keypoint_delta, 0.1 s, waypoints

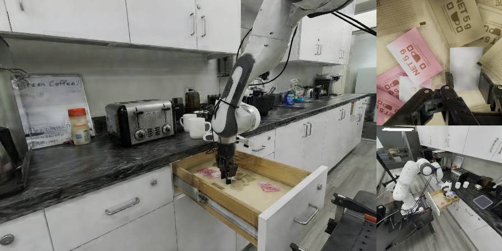R 139 391 704, 0 100 0, 34 0 -94, 37. Camera 248, -1 21 98, 100 5 0

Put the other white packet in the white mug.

R495484491508502483501499505
